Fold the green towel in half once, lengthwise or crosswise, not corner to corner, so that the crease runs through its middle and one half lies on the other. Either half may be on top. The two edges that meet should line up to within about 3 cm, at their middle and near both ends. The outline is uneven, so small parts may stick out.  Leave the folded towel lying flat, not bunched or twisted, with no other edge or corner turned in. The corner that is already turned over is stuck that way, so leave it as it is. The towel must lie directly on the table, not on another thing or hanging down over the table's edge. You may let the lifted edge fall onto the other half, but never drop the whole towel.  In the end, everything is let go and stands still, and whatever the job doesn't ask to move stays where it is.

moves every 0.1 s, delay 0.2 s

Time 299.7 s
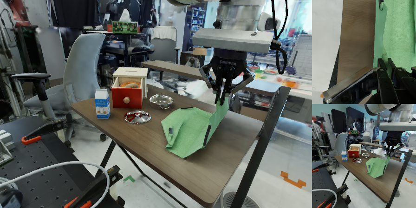C524 R546549351503600506415499553009e451426297

R467493523502497498491
R461493522502498499491
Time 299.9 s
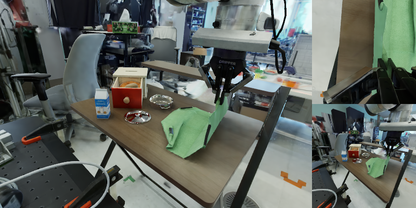C524 R545549353504600507415500552009e450426298

R455496520501498499491
R453499518501498499491
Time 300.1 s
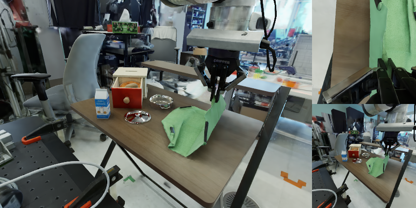C524 R540549358504600507414500551009e449425299

R452502517500498499491
R452508516500498500492
